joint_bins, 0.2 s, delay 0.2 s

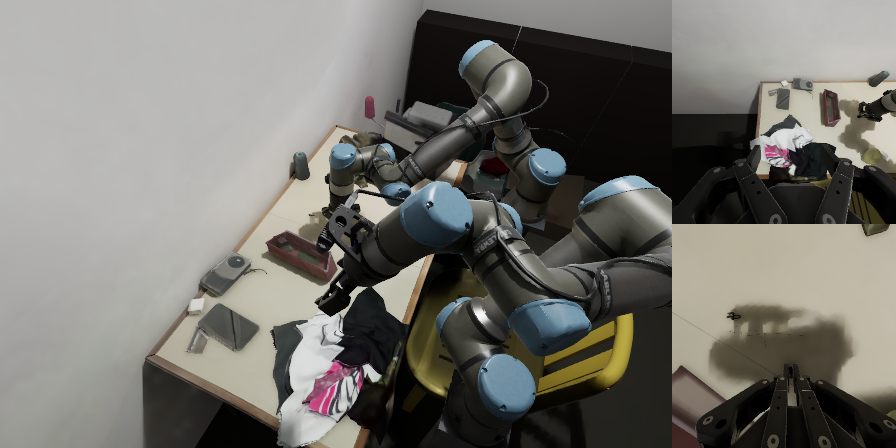R joints -45 -125 -90 -54 91 101, 566 -7 36, 1 0 -100, -83 -56 0, 9. L joints -46 -54 -109 -85 71 39, 378 445 441, 51 0 -86, 1 -100 0, 87. Camera 208 775 1050, 28 -58 -76, -90 -43 0

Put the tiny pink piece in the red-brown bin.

136 115 168 100 129 92 1 128 128 128 128 128 128 254
